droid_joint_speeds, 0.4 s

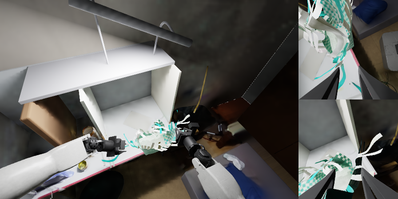R joints 13 -19 19 108 -35 -16 -16, 534 -121 275, 90 22 -37, 12 -95 -29, 49. L joints 31 62 -72 -96 12 -2 30, 466 201 201, 21 -65 -73, -96 1 -28, 36. Torso joints -60. Base. Camera 155 61 958, 67 -1 -74, -2 -100 0

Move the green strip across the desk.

[0.18, -0.26, -0.07, -0.04, -0.10, 0.63, 0.74, 0.45, -0.16, 0.09, 0.08, -0.06, 0.18, 0.20, -0.16, 0.58, 0.000, 0.000, 0.000, 0.000]
